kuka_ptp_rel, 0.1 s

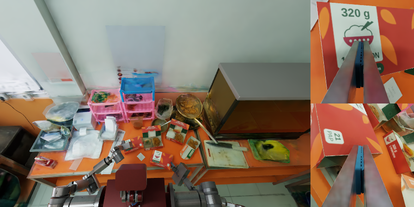R joints 91 -43 19 107 -64 -39 -124, 312 -251 62, 81 37 -46, 59 -51 63, 0. L joints -108 -94 145 -99 6 89 -73, 473 138 71, 48 -15 -86, 22 -93 29, 0. Camera -88 -70 1282, 66 -4 -75, -4 -100 2

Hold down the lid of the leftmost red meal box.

R: PTP_REL {A1 -0.15, A2 -0.07, A3 0.31, A4 -0.83, A5 -2.55, A6 0.43, A7 2.36}
R: GRIP(0.4)
